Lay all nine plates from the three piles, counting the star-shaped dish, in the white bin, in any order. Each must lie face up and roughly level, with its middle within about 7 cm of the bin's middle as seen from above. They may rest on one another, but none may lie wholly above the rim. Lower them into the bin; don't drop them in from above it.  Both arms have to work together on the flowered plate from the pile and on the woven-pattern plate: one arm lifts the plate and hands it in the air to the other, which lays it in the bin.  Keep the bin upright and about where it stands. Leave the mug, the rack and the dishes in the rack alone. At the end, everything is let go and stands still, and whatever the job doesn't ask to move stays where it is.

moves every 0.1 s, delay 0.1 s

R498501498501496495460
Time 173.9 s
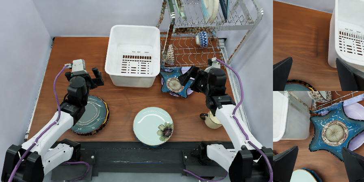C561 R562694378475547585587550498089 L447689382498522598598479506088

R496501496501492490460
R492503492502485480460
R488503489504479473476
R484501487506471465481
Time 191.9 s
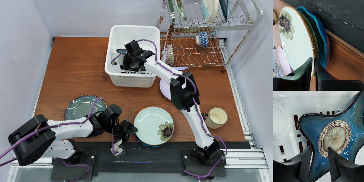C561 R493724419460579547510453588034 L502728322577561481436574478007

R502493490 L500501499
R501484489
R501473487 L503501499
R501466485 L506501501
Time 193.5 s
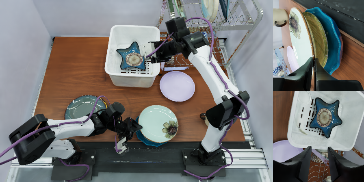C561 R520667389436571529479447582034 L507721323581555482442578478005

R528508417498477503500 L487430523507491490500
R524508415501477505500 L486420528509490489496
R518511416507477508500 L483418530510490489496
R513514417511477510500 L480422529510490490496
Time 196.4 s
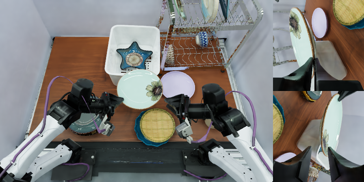C561 R531675334411543517463412530034 L488679340588546514460586469005

L499501501
hold
hold
hold
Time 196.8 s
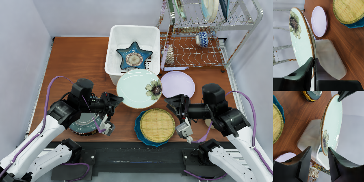C561 R531675334411543517463412530034 L487679341587547515460586468005

hold
hold
R497499501
R493499503499500499500
R488500506497500498500
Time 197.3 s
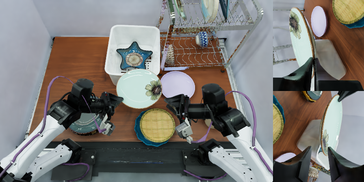C561 R530675334411543516463412529034 L487679341587547515460586468005

R486499511497501498500
R485501516497502497500
R485498518499503498500
R486494517502503500500
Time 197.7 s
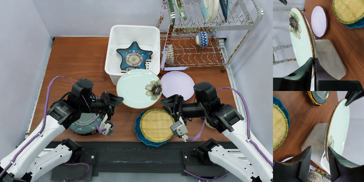C561 R526680335413549511457417535034 L487679341587547515460586468005

R486491517503503501500
R487488516504503502500 L501499498
R487489517503502502500 L502499497500503498496
R488488515504502502500 L503498495500504498496
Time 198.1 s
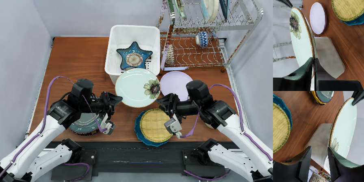C561 R523684337416553510454420538034 L486680342585549518459585466005

R489486514505501503500 L505496495500505497496
R490482512506501504500 L505496494500505497496
R491479510507500505500 L505497494500505497495
R492478510507500506500 L505497494500505497495
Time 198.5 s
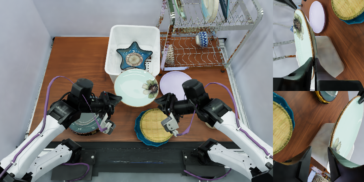C561 R522686339417555510453422541034 L486680342585549519459585466005

R492478510507500506500 L505497494500505497495
R492478510507500506500 L505497494500504498495
R492478510507500506500 L505497495500504498495
R492478510507499506500 L504498495500503498495
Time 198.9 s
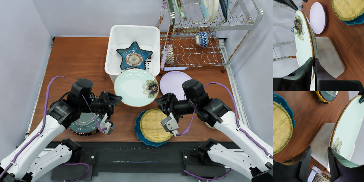C561 R522687339418556510453422541034 L486680342586548518459585466006

R491477510507499506500 L504498496500503498495
R492478509507499506500 L504498496500503499495
R492478508507499506500 L503499496
R493478506507499506500 L499505498
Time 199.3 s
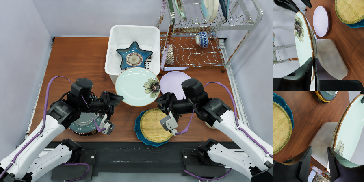C561 R522686340417555511453422541033 L488677341589544514462587470006

R494481505506499505500 L495510501498497504495
R496486503505499504500 L494513502497496505496
R497492501503499502500 L494513502497496505496
R498493500502499502500 L494513502497496505496
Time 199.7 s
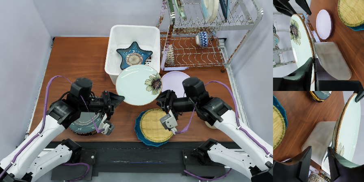C561 R521683341416552513456419538033 L489676340590542513462588472005

R498494500502499502500 L494512502497496505496
R499497500502499502467 L494512502497496505496
R500500500502499502467 L494512502497496505496
R501502499501499501478 L494511503498496504496
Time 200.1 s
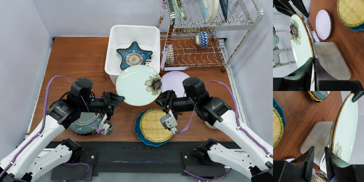C561 R520681342415550514457417536011 L489677340589543512462588471005

R504509497 L494508506499495503496
R504509497 L494508506499495503496
R504509497 L495507505499496503496
R504509497 L496507503499497502496
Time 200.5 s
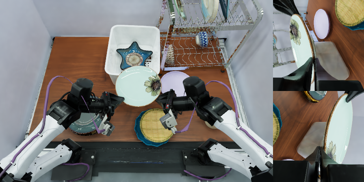C561 R519680342414549514458416535000 L488677340588545514461587470005

R505510496498500498500 L497506502
R505510496497500498500 L498505500
R504511496497500498500 L499504499
R503511496497500497500 L499504499
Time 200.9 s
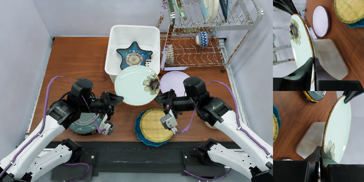C561 R519680342414548514458416533000 L488678341587546515460586470005

R503510497497500498500 L500502499
R503507498498501498500
R502505499 L501498500
R502504500 L501496501
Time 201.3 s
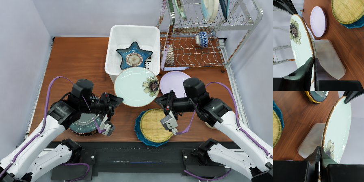C561 R520682341414549512457416534000 L487680340587547515459585468005

R502504500 L501495501
R502503500 L502496500
R501504500 L502495500
R501503501 L501496501
R501503501 L501496501
R502503501 L501496501
R502503501 L502496500
R501503501 L502496501
R501503500 L501496501
R501503500 L501496501
R501503500 L501496501
